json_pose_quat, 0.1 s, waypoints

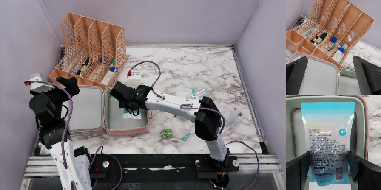R 275 95 139, 66 7 -75, 6 -100 -4, 69. L 267 361 310, 99 12 -6, 13 -91 40, 89. Camera -172 50 968, 50 -1 -87, -1 -100 1
{"right": {"position": [0.275, 0.095, 0.139], "rotation": [0.027, -0.934, -0.022, -0.355], "gripper": 0.069}, "left": {"position": [0.267, 0.361, 0.310], "rotation": [0.100, 0.702, 0.191, 0.679], "gripper": 0.089}}

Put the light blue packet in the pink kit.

{"right": {"position": [0.271, 0.100, 0.072], "rotation": [-0.003, -0.940, -0.007, -0.340], "gripper": 0.061}, "left": {"rotation": [0.104, 0.703, 0.187, 0.678]}}
